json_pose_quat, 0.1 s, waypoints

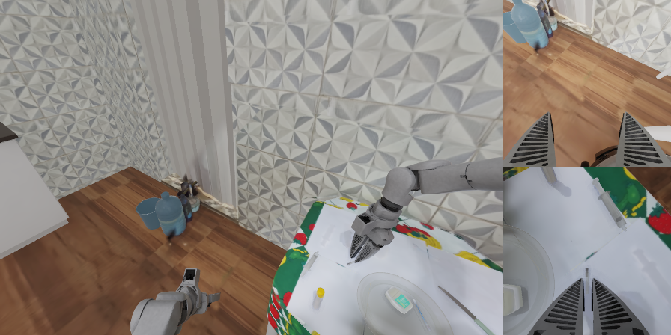R 487 -347 29, -7 18 -98, 94 35 0, 13. L 442 218 -152, 51 -2 -86, -1 -100 2, 119. Base. Camera 47 23 692, 84 1 -54, 0 -100 0
{"right": {"position": [0.487, -0.347, 0.029], "rotation": [0.081, -0.568, -0.817, -0.056], "gripper": 0.013}, "left": {"position": [0.442, 0.218, -0.152], "rotation": [0.011, 0.965, -0.002, 0.262], "gripper": 0.119}, "base": [0.000, 0.000, 0.000]}

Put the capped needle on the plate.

{"right": {"position": [0.486, -0.346, 0.024], "rotation": [0.083, -0.567, -0.818, -0.058], "gripper": 0.015}, "base": [-0.001, 0.000, -0.001]}
